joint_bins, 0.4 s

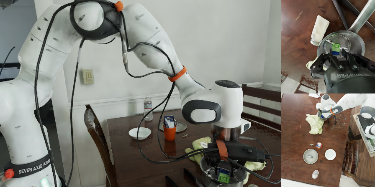R joints -44 37 1 -108 16 150 -84, 486 -438 60, 16 3 -99, -46 89 -4, 44. Camera -102 -626 493, 69 69 -22, 70 -71 -5

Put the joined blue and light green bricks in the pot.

129 98 122 122 124 104 132 203
